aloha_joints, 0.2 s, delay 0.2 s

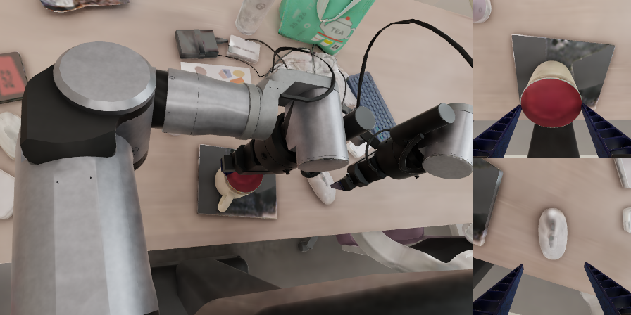R joints -46 -86 53 -128 -78 77 -59, 251 -300 118, 0 0 -100, 42 -91 0, 91. L joints -82 27 -72 -103 77 90 -4, 267 -20 125, 0 1 -100, 1 -100 -1, 90. Camera 154 202 702, 23 -32 -92, -7 -95 31
[-1.433, 0.476, -1.252, -1.795, 1.345, 1.568, -0.076, 0.87, -0.808, -1.494, 0.931, -2.227, -1.365, 1.343, -1.028, 0.88]

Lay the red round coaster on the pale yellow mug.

[-1.411, 0.469, -1.274, -1.781, 1.320, 1.544, -0.065, 0.69, -0.808, -1.494, 0.931, -2.227, -1.365, 1.343, -1.028, 0.89]
